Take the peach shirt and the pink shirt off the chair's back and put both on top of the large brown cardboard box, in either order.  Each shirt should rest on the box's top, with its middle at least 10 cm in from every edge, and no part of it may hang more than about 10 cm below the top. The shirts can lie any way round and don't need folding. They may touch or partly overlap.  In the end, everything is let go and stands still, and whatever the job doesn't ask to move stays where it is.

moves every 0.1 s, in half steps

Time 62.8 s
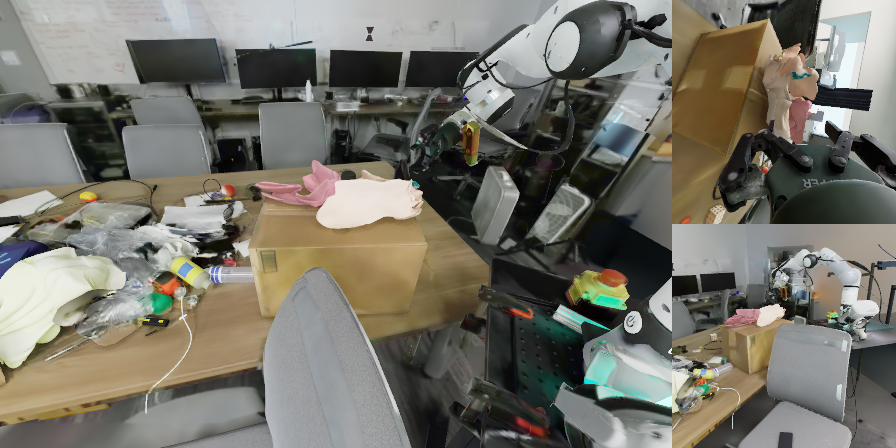C537 R562588449421540453468408476082e616502379

hold
hold
hold
hold
hold
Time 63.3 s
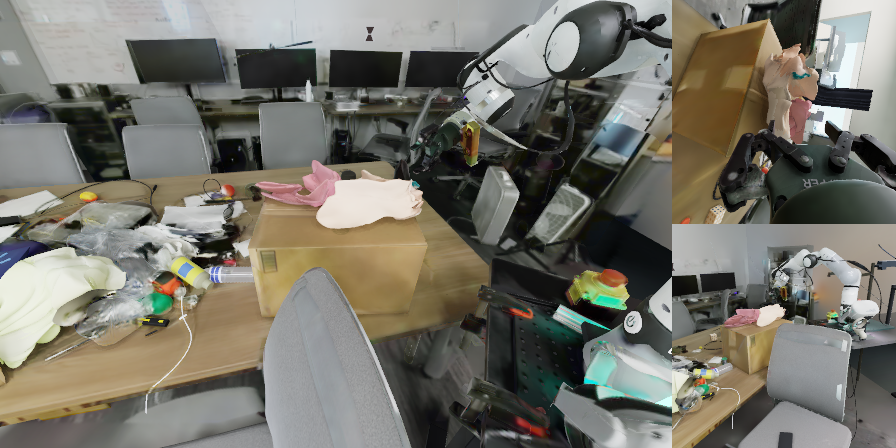C537 R562589449421540453468408476082e616502379

done
